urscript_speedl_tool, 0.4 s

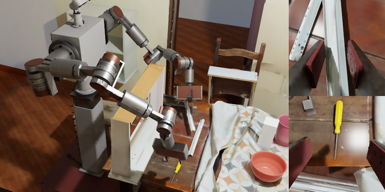R 145 1165 1154, 22 92 32, 92 -9 -37, 60. L 273 1223 1622, 0 85 -52, -100 3 4, 26. Camera 1296, 0 56 83, 100 0 0

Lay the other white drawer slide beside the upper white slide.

speedl(in_tool([0.000, 0.000, 0.000, 0.00, 0.00, 0.00]), a=5) # right
rq_move(75) # right
speedl(in_tool([0.212, 0.028, 0.157, -0.28, 0.03, 0.70]), a=5) # left
rq_move(255) # left
